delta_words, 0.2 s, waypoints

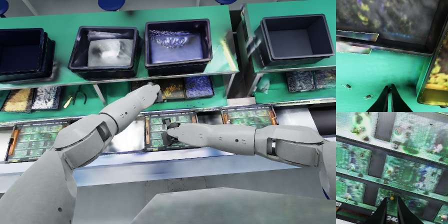R 8 923 213, -11 99 6, 94 9 32, 13. L -89 919 454, -2 98 21, 98 -2 20, 4. Base. Head -6 68. Camera 944, 0 92 38, 100 0 0

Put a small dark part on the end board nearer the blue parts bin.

R left 1 tipaway 0 open 6 L right 0 tipaway 0 close 4 B500500500
